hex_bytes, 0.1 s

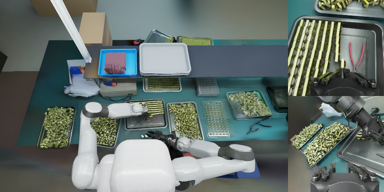R 51 1205 194, -82 47 32, 55 51 66, 28. L 71 1316 366, 41 91 8, 19 0 -98, 7. Camera 1339, 1 92 40, 100 -2 0

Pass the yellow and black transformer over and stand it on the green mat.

8197F07D7800800800ADC7FA8087D5800800800FC1
